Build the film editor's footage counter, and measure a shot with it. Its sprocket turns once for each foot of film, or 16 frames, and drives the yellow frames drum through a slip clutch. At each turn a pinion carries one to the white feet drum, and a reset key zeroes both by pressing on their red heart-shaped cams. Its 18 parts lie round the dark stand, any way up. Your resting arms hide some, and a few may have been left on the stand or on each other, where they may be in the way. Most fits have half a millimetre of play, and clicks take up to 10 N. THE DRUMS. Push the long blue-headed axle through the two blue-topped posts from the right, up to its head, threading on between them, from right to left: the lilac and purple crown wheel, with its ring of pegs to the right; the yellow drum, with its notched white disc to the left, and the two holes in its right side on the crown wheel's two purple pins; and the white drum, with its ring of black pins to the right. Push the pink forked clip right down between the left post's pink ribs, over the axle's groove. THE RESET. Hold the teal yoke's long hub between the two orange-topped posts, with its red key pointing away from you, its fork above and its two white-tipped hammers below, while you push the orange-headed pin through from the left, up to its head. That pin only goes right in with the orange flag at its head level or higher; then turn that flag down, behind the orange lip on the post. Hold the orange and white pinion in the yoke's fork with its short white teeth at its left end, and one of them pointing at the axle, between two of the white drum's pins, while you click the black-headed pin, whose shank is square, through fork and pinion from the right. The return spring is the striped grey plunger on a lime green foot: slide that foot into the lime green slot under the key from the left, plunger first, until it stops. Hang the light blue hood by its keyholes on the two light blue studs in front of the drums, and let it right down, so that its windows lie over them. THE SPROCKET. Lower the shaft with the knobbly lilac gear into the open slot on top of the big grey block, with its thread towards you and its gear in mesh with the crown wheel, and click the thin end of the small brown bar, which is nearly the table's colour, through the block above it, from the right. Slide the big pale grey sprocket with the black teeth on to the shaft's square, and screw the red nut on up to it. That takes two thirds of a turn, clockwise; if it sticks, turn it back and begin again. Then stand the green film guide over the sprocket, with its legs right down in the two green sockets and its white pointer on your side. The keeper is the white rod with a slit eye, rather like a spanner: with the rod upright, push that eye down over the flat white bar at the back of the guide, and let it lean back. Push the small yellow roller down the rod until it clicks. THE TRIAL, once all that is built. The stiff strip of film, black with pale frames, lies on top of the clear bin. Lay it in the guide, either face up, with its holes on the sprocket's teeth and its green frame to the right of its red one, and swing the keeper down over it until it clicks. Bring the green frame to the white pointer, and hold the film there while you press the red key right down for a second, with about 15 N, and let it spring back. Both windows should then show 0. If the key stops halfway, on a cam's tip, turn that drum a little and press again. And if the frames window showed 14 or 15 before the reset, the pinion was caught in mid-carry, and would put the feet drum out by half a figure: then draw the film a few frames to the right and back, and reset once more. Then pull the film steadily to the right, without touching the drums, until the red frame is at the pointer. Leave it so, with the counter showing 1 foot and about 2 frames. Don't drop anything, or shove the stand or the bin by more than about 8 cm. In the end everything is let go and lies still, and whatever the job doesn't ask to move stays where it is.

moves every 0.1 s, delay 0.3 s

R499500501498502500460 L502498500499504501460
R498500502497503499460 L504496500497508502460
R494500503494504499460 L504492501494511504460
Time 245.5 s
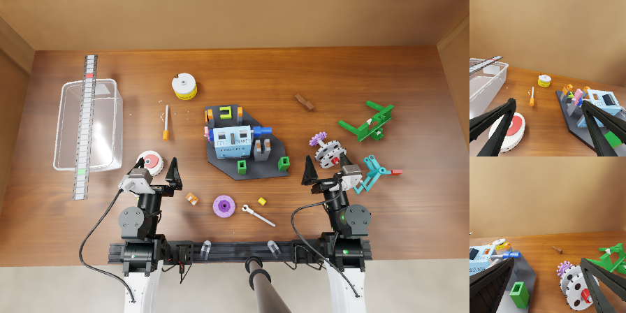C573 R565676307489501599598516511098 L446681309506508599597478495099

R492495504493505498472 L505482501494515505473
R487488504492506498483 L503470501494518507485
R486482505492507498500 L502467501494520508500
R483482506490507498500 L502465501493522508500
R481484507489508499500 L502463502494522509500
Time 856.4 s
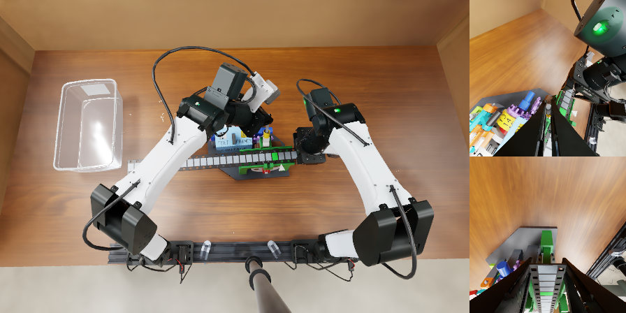C573 R551689313485599496506497400044 L525667331570568521550473418008

R501499502 L498498484519515512500
R501499502 L499499484519516512500
R501499502 L499500484519516512500
R501499502 L499501485519517512500
R501499502 L499502485519517512500
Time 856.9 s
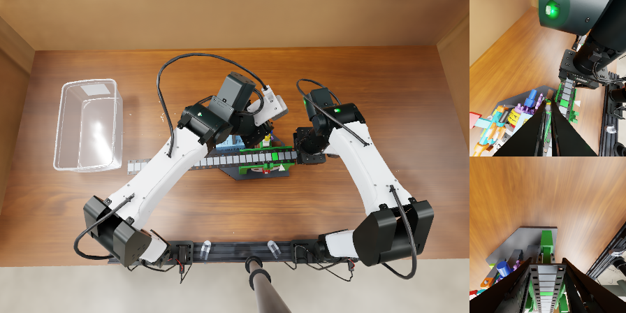C573 R551689313485599496506497400044 L524666325565572524539496408009

R501499502 L499503486519517512500
R501499502 L499504486518518513500
R501499502 L499505487518518513500
R501499502 L499505488518518513500
R501499502 L498505488517518513500
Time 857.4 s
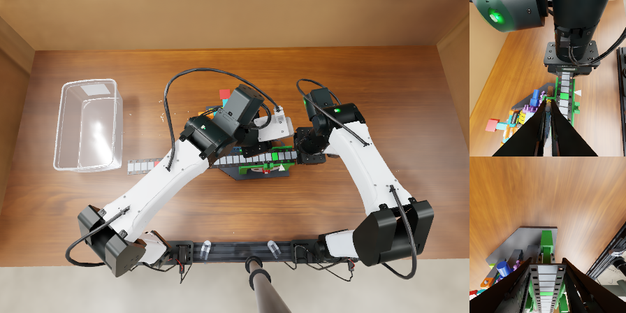C573 R551689313485599496506497400044 L525665320560575528520520404009

R501499502 L498506489517518513500
R501499502 L498506489517519513500
R501499502 L498507489517519513500
R501499502 L498507490516519513500
R501499502 L498507490516519514500
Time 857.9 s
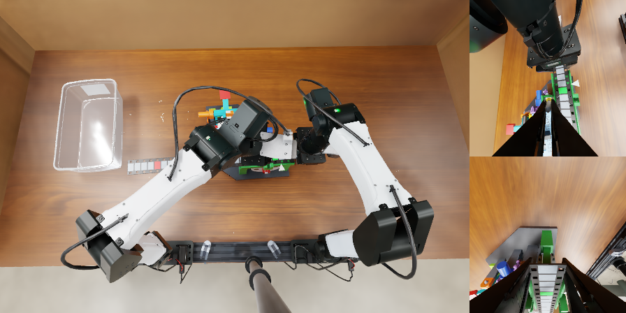C573 R551689313485599496506497400044 L526666315555577531493542409009

R501499502 L499508490516519514500
R501499502 L499508490516519514500
R501499502 L499508490516519514500
R501499502 L499509490515520514500
R501499502 L499510490515520514500
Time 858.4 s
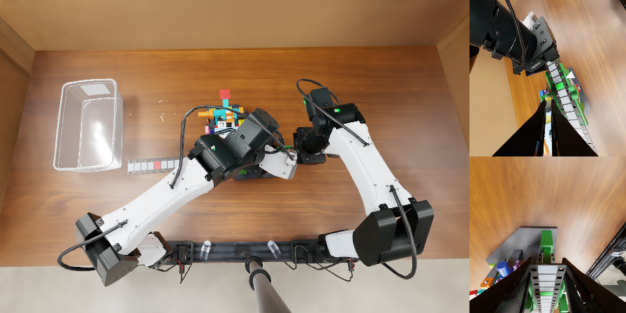C573 R551689313485599496506497400044 L527668312551579534467554423009

R501499502 L500510490514520514500
R501499502 L500511490514520514500
R501499502 L501513490513520514500
R501499502 L501514490513520515500
R501499502 L501516490512519515500
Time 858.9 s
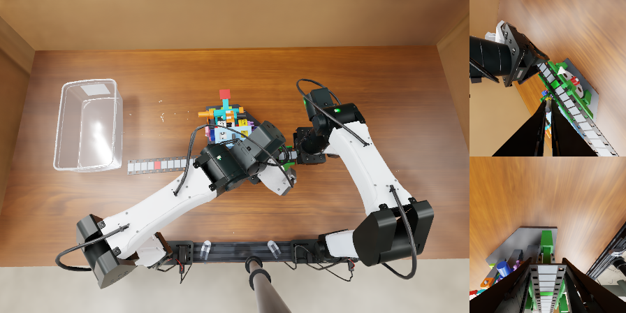C573 R551689313485599496506497400044 L527670308545581537443558443009

L501517490512519515500
R501499502 L501518491510517514500
R501499502 L501518491508515513500
L501517493506513512500
R501499502 L501517493505511511500
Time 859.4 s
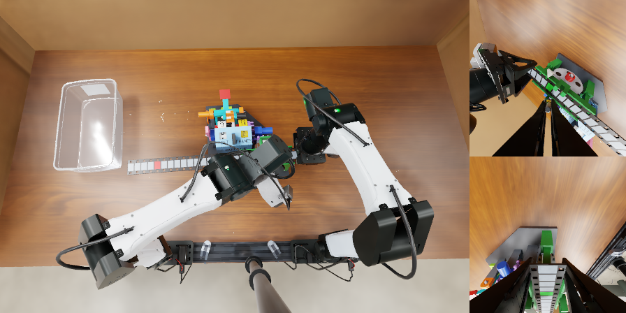C573 R551689313485599496506497400044 L528674304540582540423554466009

R501499502 L502518494504511510500
R501499502 L502520493503511511500
R501499502 L502522494503510511500
R501499502 L502523494503510511500
R501499502 L501525493502510512500
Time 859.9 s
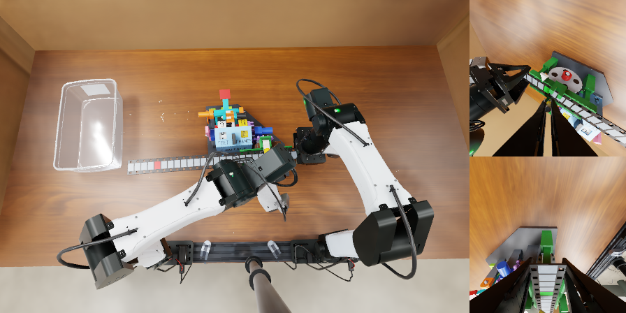C573 R551689313485599496506497400044 L528676303537582543417550476009

R501499502 L501526493501510512500
R501499502 L501527493500509512500
R501499502 L499528493498508511500
R501499502 L498528493497507511500
R501499502 L497529492496506510500
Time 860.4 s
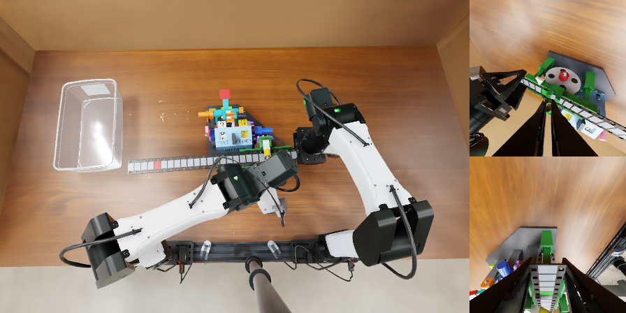C573 R551689313485599496505497400044 L528679302534583545412544485009

R501499502 L498527493496505509500
L497527492496505510500
L496528492496505510500
L495527492496504510500
L495527492496504510500
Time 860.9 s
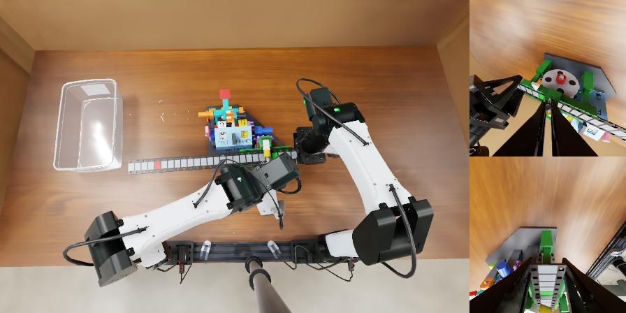C573 R551689313486599496505496400044 L528681301532584544409541489009

L494529492495504510500
L494528491495504510500
L494527491495503509500
L494527492496503509500
L494527492495503509500
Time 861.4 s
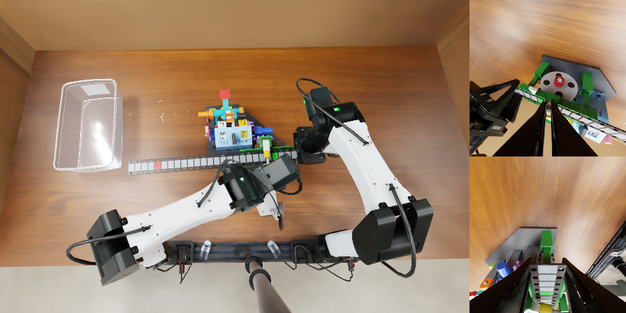C573 R551689313486599495506496400044 L529683301531585543408538491009

L493527492495503509500
L494527492495503509500
L494525493496502508500
L493521494496502508500
L493513496497501505500
L493510496497500504500
L493508496497500503500
L493508496497500503500
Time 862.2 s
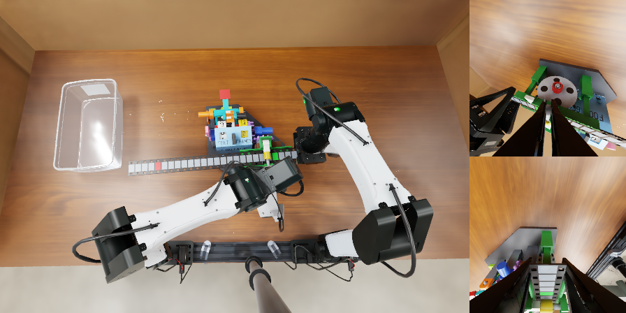C573 R551689313486599496506496400044 L529688300528587541406534493009

L493508496497500503500
L493508496497499503500
L493507496497499503500
L493507496497499503500
L493507496497500503500
L493507496497500503500
L493507496497499503500
L493507496497499503500
L495503498499499502500
L498499500501499500500
L499496501503499499500
L500494501504499498500
L500493501503499498500
L499494500
L499494500
L500494500
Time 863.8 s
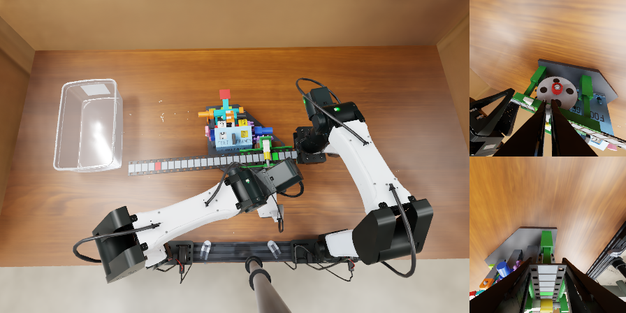C573 R551689313486599496506496400044 L529688300528586542406534494009

L499494500
L499494500
L500494500
L500494501
L500494501
L500494500
L500494501
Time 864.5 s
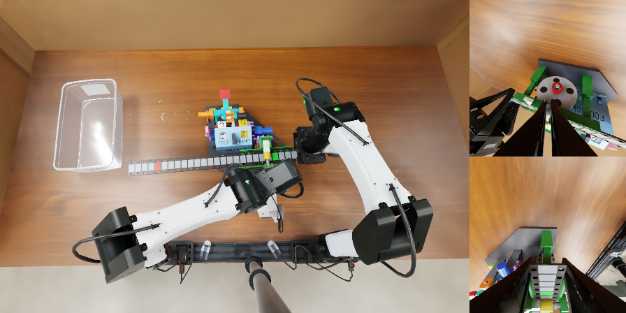C573 R551689313486599496506496400044 L529688300529586543406534494009

L500494501
L500494501
L500494501
L500495501
L500496501
L500496501
L500497501
L501497501
L501497501
L501497501
L500497501
L501497501
L500497501
L501497501
L501497501
L500497501500500500514
L500497501500500500513
L503499502501500499507
L507503503
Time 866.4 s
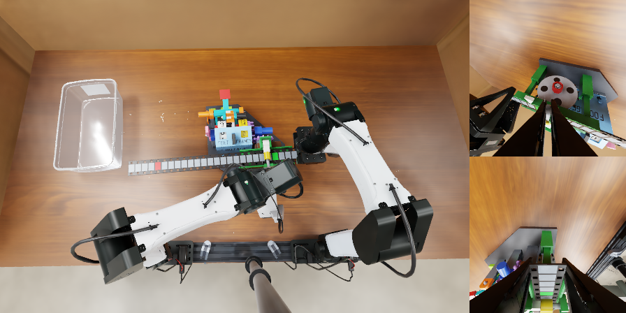C573 R551689313486599496506496400044 L529687300529585543406535493012

L506504502
L505505501
L504505500
L504505500
L498496494498500501500
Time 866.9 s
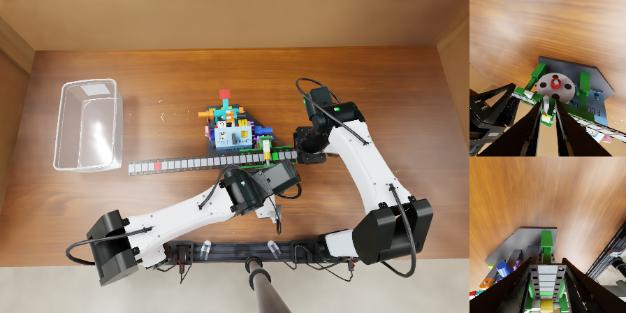C573 R551689313486599496506496400044 L528685300529585545407535493022

L493486489498499501500
L491477493496495498500
L490470501495491494500
L488470513493485490500
L489471521492481487500
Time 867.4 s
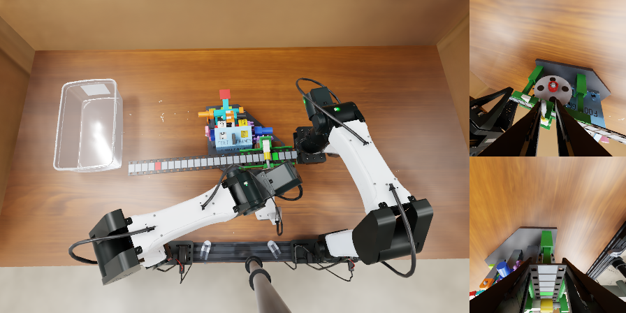C573 R551689313486599496506496400044 L527686298526587542405532492022

L488474526490478486500
L488478525489478487500
L489482525488478487500
L489488525487478488500
R502500500 L489490524486478489500
